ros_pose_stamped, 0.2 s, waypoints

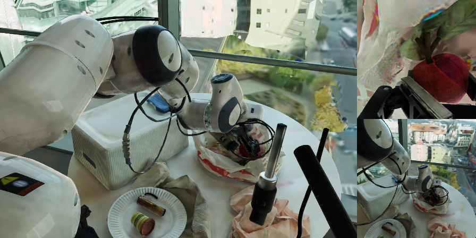R 787 -94 51, 32 -25 -91, 58 81 -2, 68. Camera -61 -297 714, 73 43 -53, 51 -86 0
pose: {position: {x: 0.7872, y: -0.0941, z: 0.0511}, orientation: {x: 0.297, y: 0.932, z: -0.073, w: 0.194}}
gripper: {position: 0.0676}

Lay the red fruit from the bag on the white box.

pose: {position: {x: 0.7942, y: -0.0926, z: 0.0666}, orientation: {x: 0.296, y: 0.933, z: -0.075, w: 0.192}}
gripper: {position: 0.0277}
